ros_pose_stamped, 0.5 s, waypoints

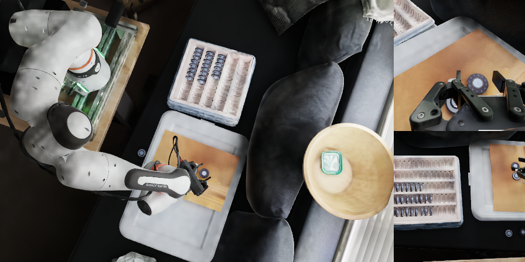R 540 -191 -151, 44 60 -67, 77 -63 -5, 60. Camera 553 -318 1200, -7 20 -98, 94 34 0
pose: {position: {x: 0.5396, y: -0.1907, z: -0.1509}, orientation: {x: -0.830, y: -0.383, z: -0.355, w: 0.195}}
gripper: {position: 0.0601}

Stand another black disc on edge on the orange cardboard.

pose: {position: {x: 0.5429, y: -0.1959, z: -0.1696}, orientation: {x: -0.830, y: -0.380, z: -0.359, w: 0.195}}
